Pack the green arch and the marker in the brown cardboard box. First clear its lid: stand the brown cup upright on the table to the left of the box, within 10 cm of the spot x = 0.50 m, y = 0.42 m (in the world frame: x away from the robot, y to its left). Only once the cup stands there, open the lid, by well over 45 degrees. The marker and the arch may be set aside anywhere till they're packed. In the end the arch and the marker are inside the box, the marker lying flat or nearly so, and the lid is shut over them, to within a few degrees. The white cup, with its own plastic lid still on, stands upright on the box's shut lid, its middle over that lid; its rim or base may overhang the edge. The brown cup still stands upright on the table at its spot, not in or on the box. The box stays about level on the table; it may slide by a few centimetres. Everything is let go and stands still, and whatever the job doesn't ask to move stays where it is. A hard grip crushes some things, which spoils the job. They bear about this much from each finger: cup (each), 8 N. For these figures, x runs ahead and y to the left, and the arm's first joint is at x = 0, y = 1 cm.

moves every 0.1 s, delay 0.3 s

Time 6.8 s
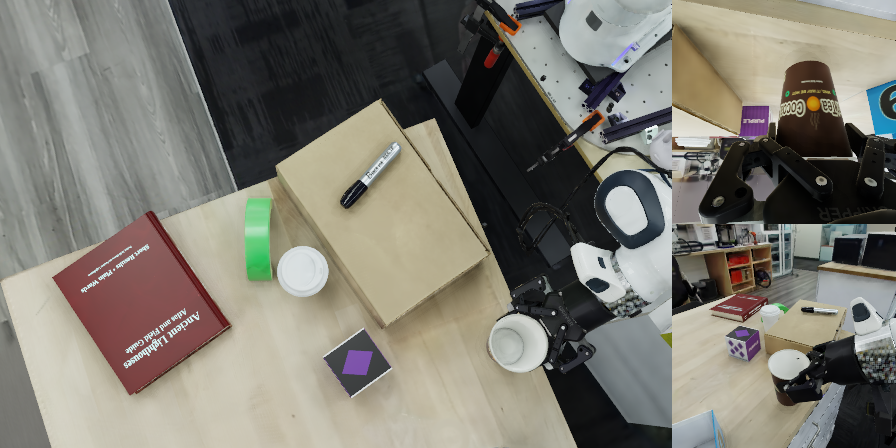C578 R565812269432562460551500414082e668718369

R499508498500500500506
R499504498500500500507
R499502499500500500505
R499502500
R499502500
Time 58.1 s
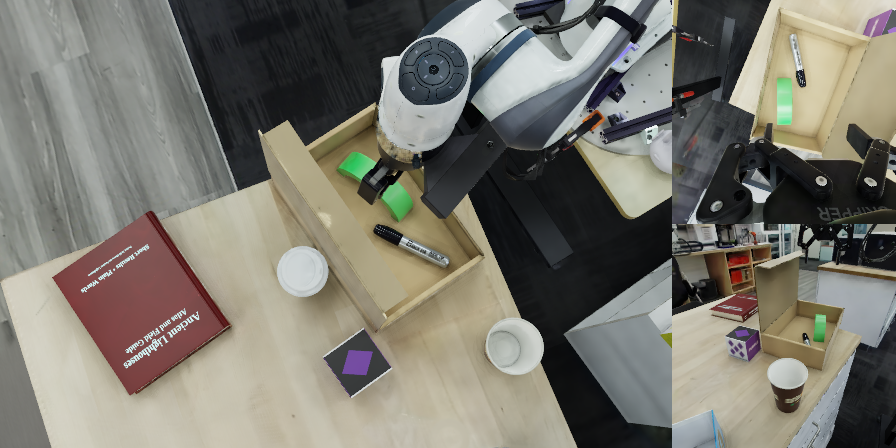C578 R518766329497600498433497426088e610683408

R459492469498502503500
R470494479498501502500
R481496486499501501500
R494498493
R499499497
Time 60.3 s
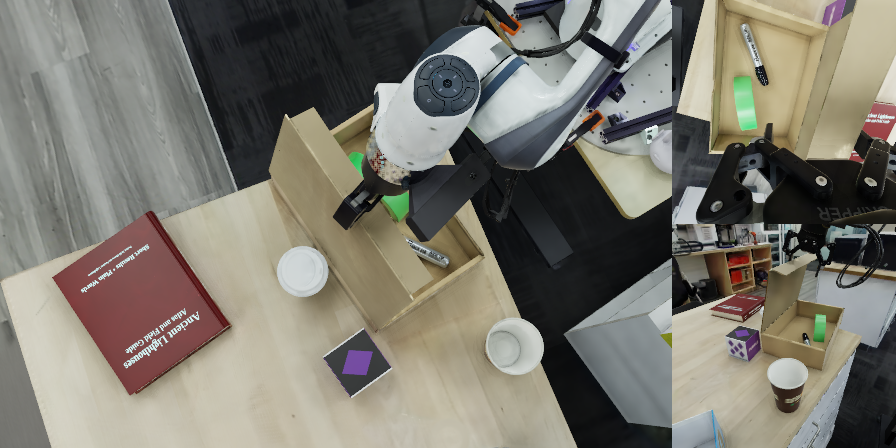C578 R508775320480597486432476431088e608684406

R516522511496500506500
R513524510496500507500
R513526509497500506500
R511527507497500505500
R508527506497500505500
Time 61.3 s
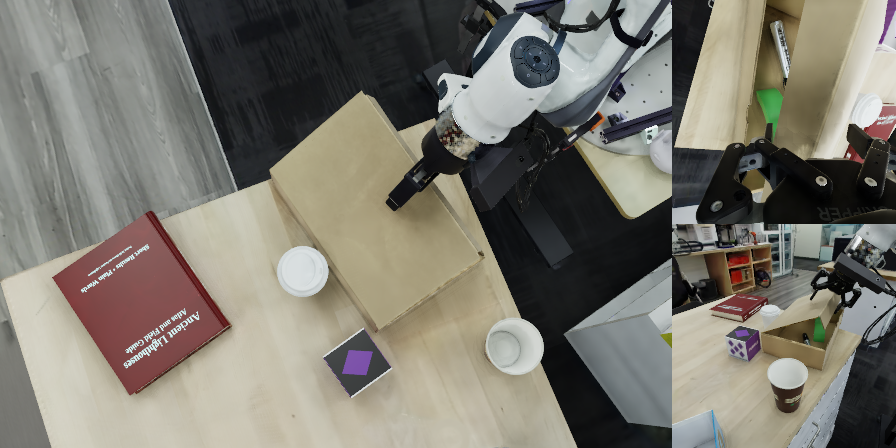C578 R524802330461589474439455435088e616682413

R513497508
R513499508
R508490507502500498500
R506480505503500495500
R509477503504500493500
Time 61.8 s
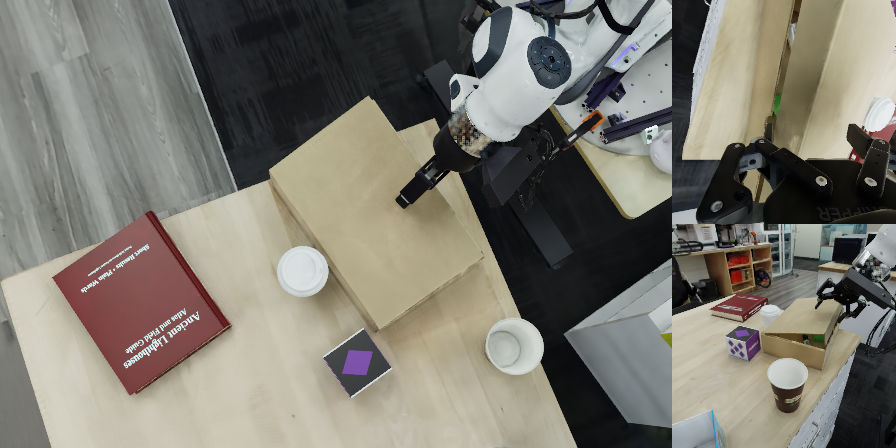C578 R529808333459587473440452436088e615682411

R505480502504500494500
R497492501502500497500
R499498498
R502502499
hold
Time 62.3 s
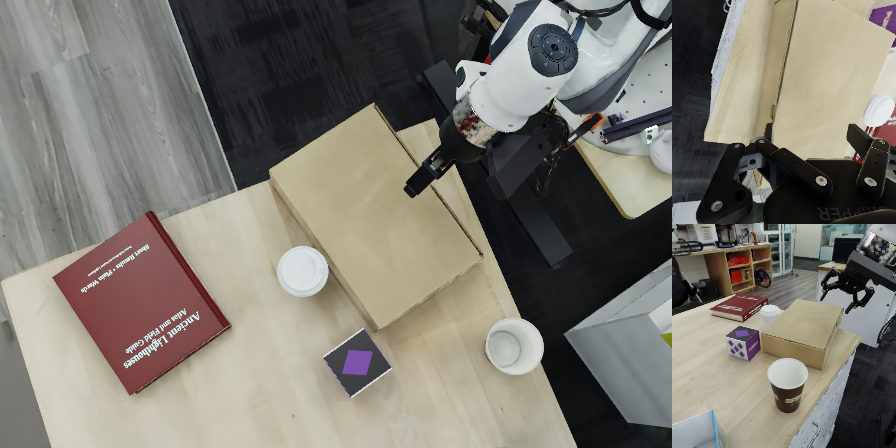C578 R531799335465591478436460434088e622681420

hold
hold
R494501496501497499500
R488501492501494498500
R475502483503488495500
R467502476505482493500
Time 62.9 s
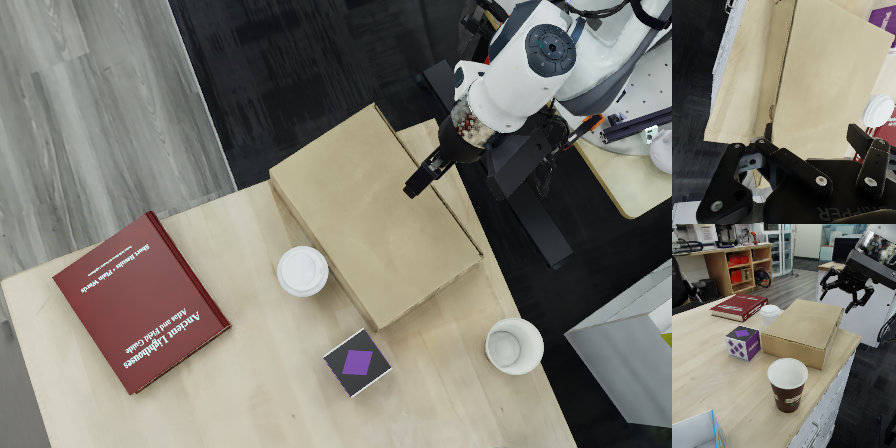C578 R531799335466591478437460433088e621681419

R460502471506480493500
R460502471506479494500
R461502473507479494500
R461501472507479494500
R459501471508479495500
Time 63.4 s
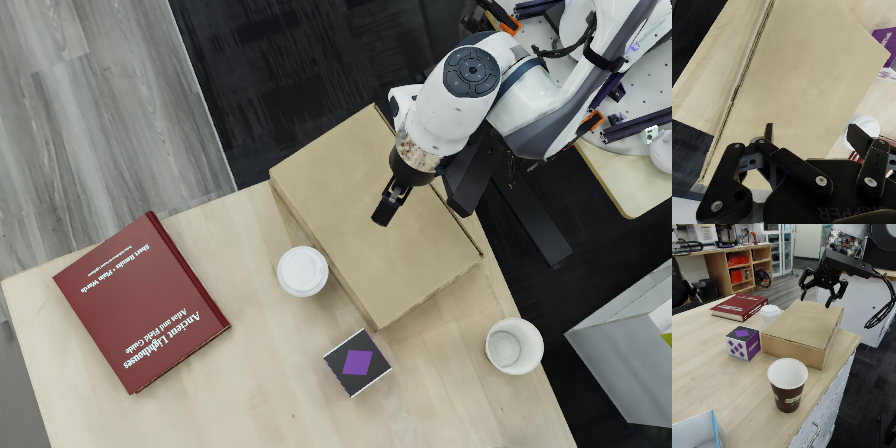C578 R518800326479595477453469417088e610683408

R460502472508479495500
R460502472508480496500
R460500472508480497500
R462501474508480498500
R463501475508481499500
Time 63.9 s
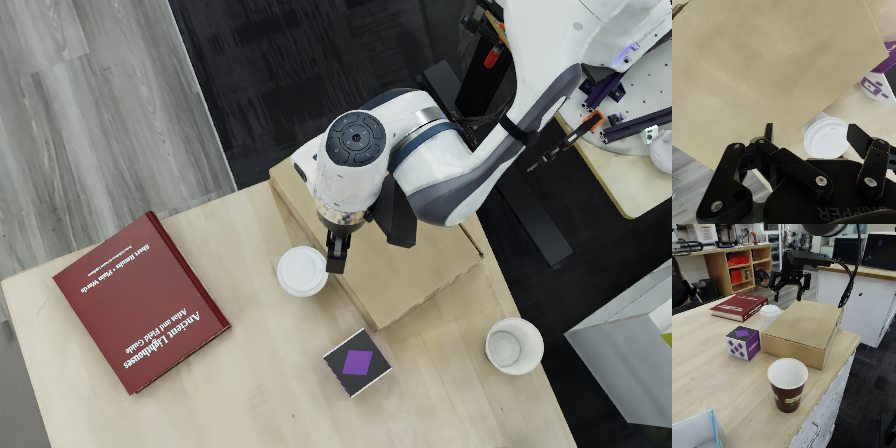C578 R496802311496599487492487401088e591697385

R472500483506486499500
R482499489504492499500
R493497496502496500500
R498497499
hold
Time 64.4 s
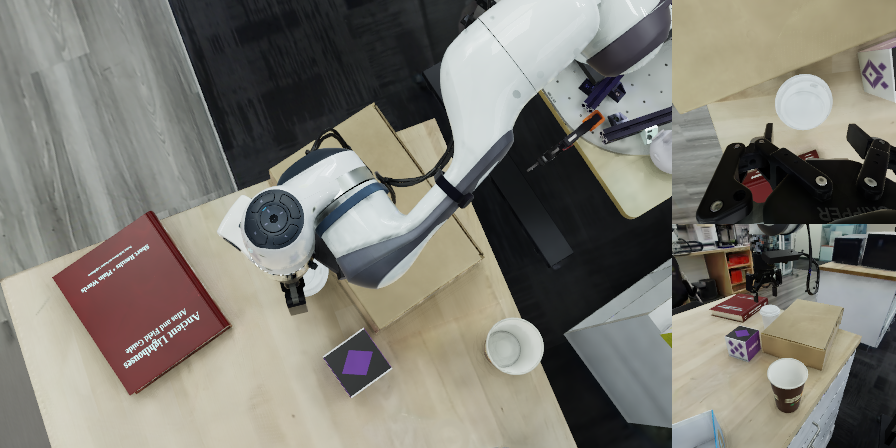C578 R479804299500600499524499403088e575717372

hold
hold
hold
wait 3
R499507500
R498514500
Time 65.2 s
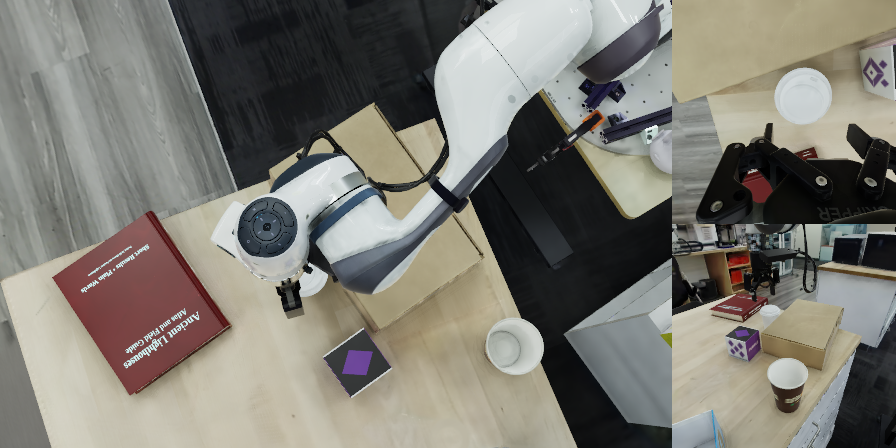C578 R477803299500600500526500403088e573720371

R495526500
R494532499
R501527500
R508518501
R514511503
R514512504
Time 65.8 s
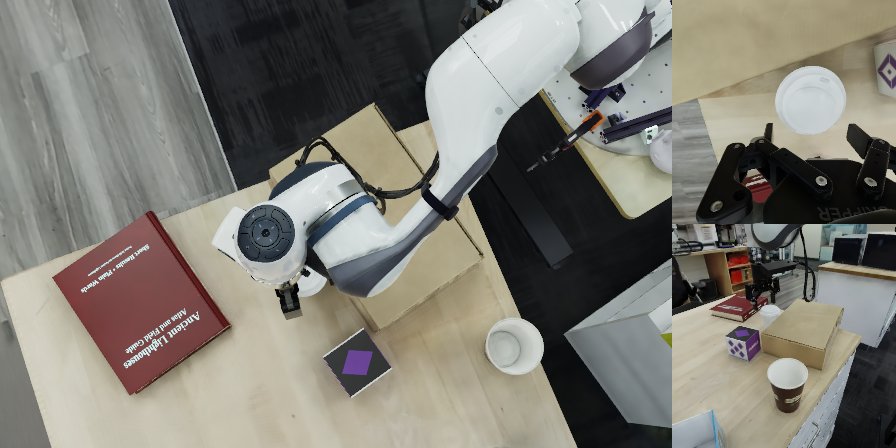C578 R476814299500600501526501403088e572723370

R511512503
R509509502
R504503501
R501501501
R499500501500501500495
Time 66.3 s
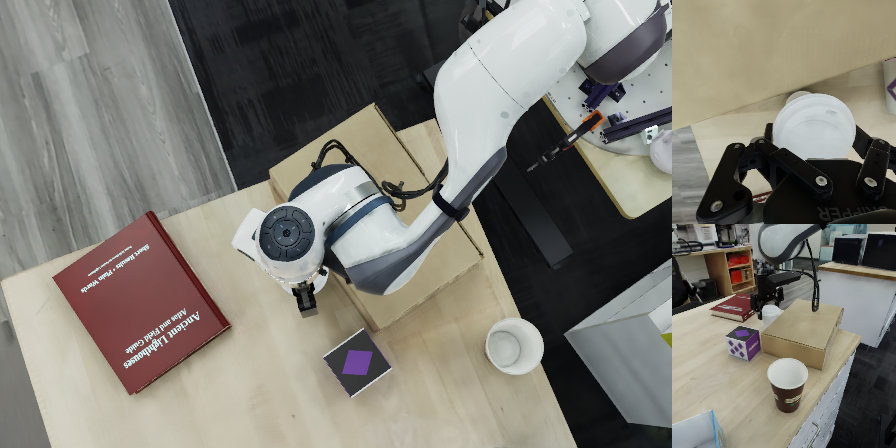C578 R483821301500600500526500403088e574719370

R499501501500501500495
hold
R500501500
R500496500
R500490500
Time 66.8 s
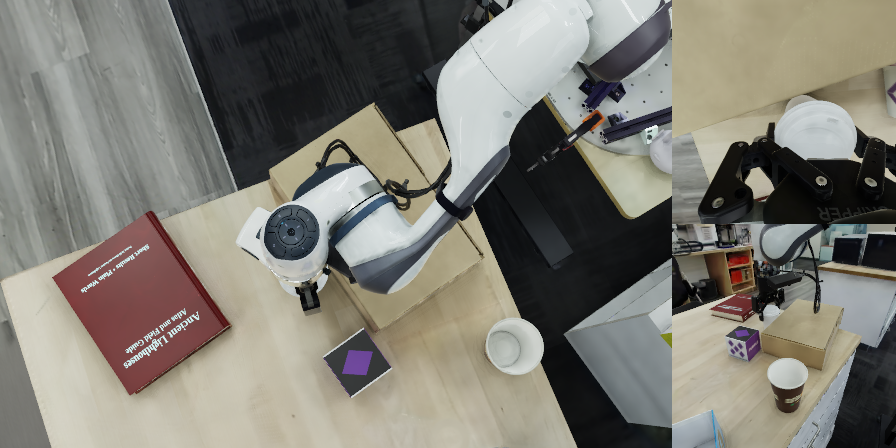C578 R483821301500600500525500403083e575718370

R500477500
R500468501
R500473501
R500483501
R499496500
hold
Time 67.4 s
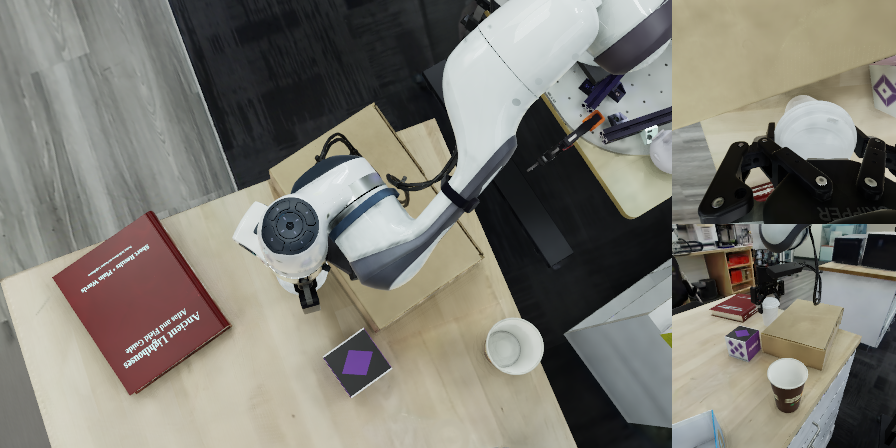C578 R483811301500600500525500403083e576715372

hold
hold
R498493502
R496487504
R494471511
R494460516500501500500
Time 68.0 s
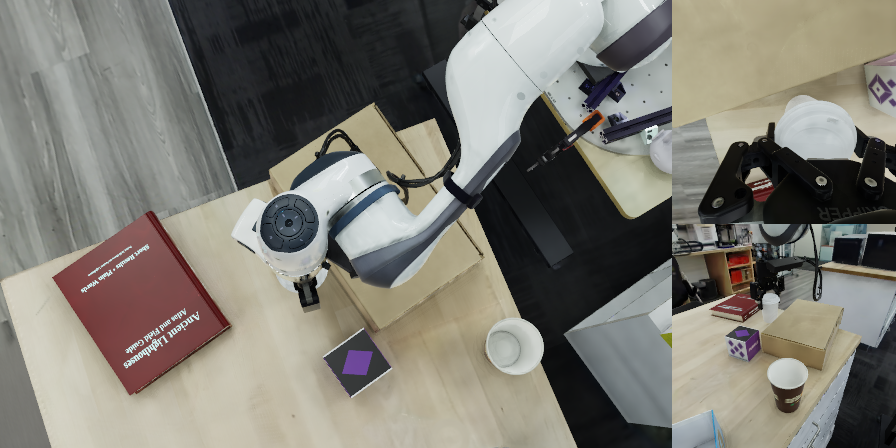C578 R483809301500600500525500403083e577714373

R508457522
R522463525
R539482524
R547494522
R551504519
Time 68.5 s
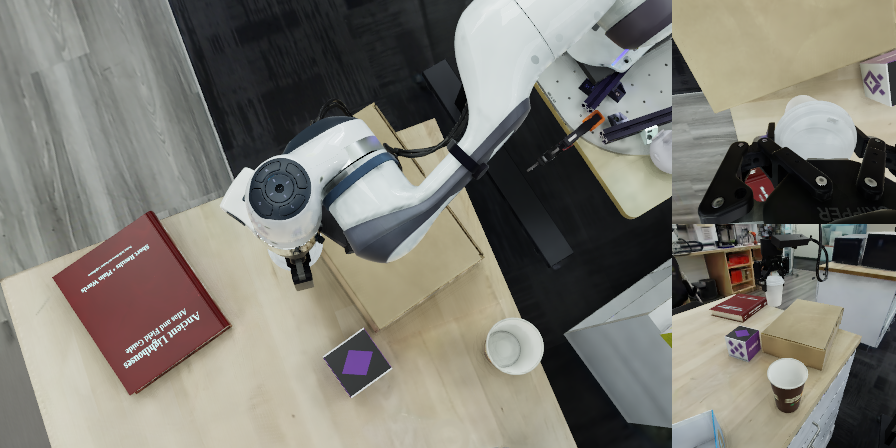C578 R483792309500600500524500403083e580707379

R550504518
R539510514
R528519509499499500500
R511524503
R503522500
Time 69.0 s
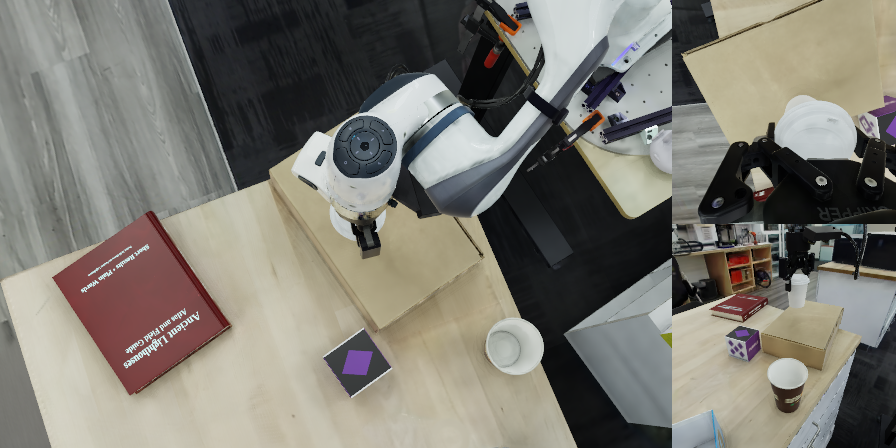C578 R507789319501600500524500403083e596691391

R500514498
R501511499
R501505499500499500505
R500502499500499500505
hold
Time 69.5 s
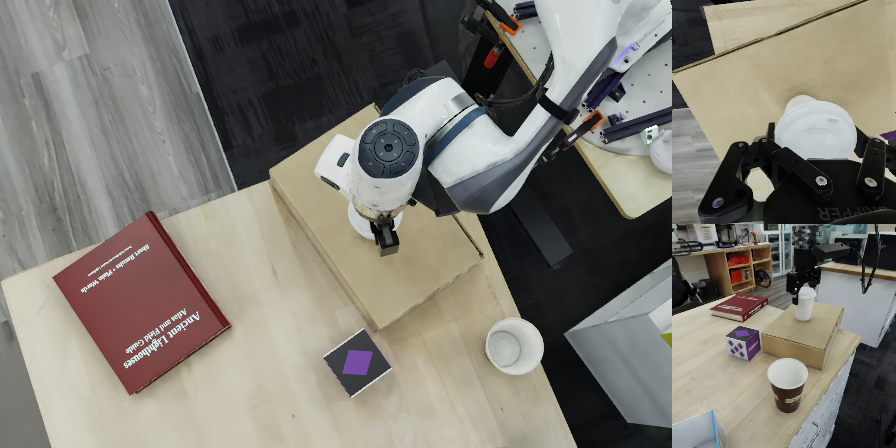C578 R512799320501600500525500403083e598690393

hold
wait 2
R506495501
R512490503
R519481506
R522476507
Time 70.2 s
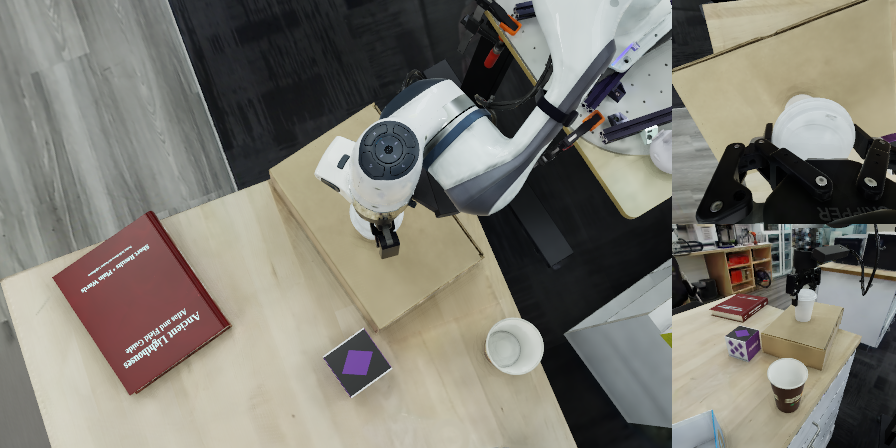C578 R512799320500600500526500403088e599689393

R514464504
R505455502
R498448501
R498449500
R499464500
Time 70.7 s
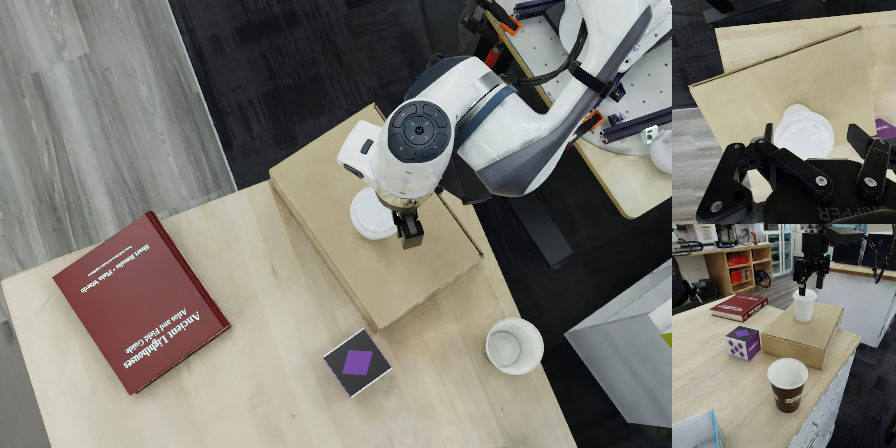C578 R519786322500600500526500403088e604686400

R500478500
R500494501
hold
hold
hold
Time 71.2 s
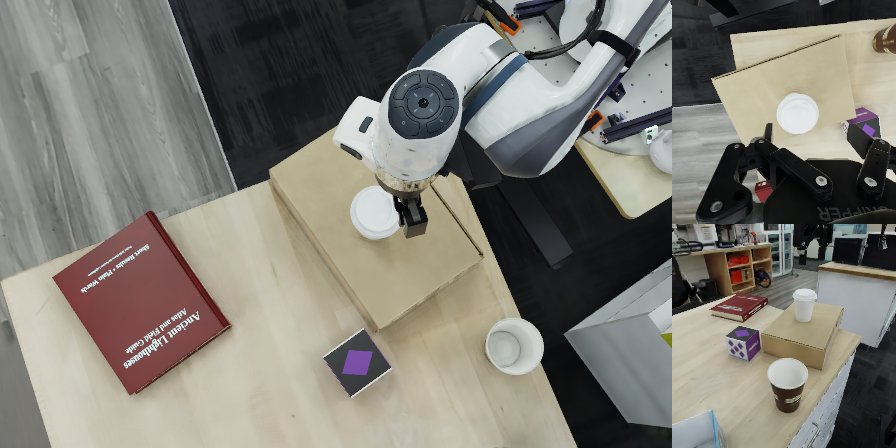C578 R518767322500600500526500403088e606685403

hold
hold
hold
hold
hold
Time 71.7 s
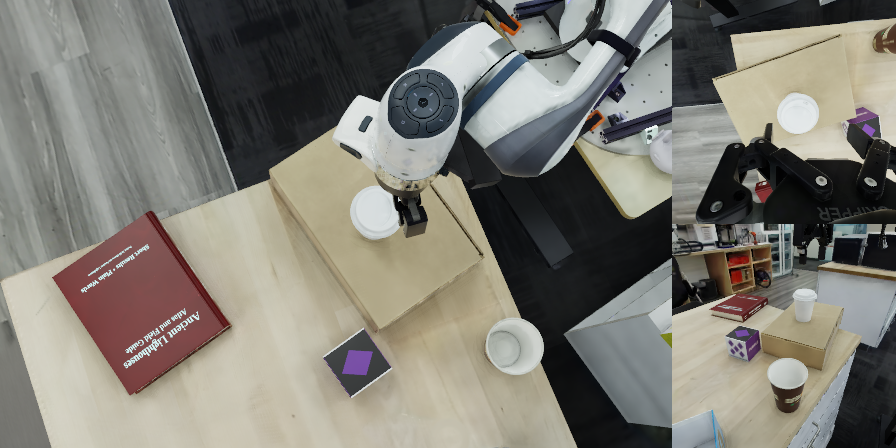C578 R518767322500600500526500403088e606685403

hold
hold
hold
hold
hold
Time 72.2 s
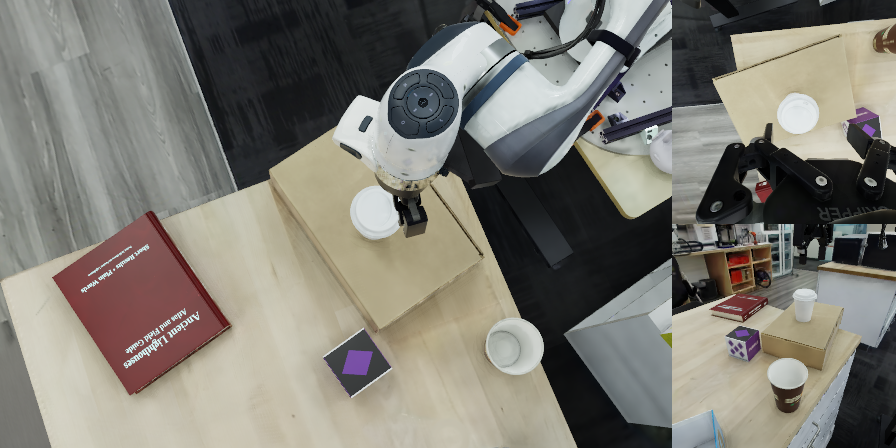C578 R518767322500600500526500403088e606685403

hold
hold
hold
hold
hold
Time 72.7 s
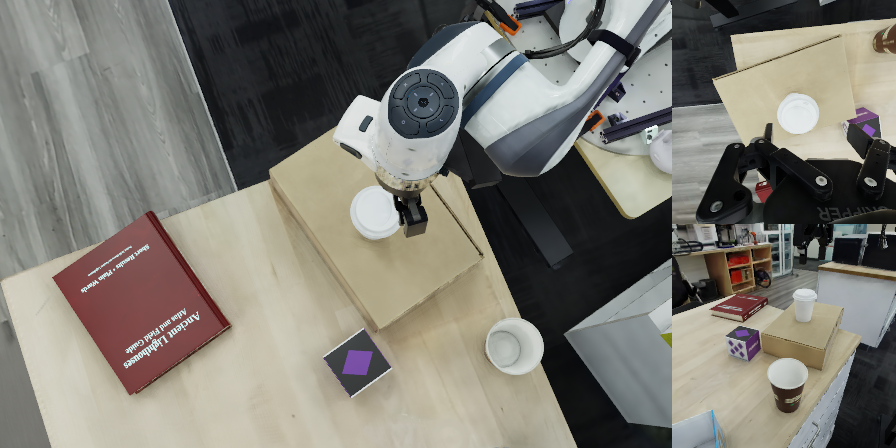C578 R518767322500600500526500403088e606685403

done
